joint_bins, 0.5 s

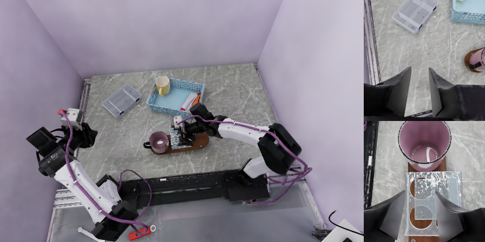R joints 41 84 45 -8 -40 -34, 200 -6 111, -3 83 -55, 100 3 -1, 51. L joints 43 44 55 -57 47 35, 207 347 260, 85 -21 -48, -23 -97 2, 34. Camera -148 -1 940, 47 -3 -88, -10 -100 -2

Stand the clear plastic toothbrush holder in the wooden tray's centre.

128 129 128 129 128 128 28 128 128 128 128 128 128 98
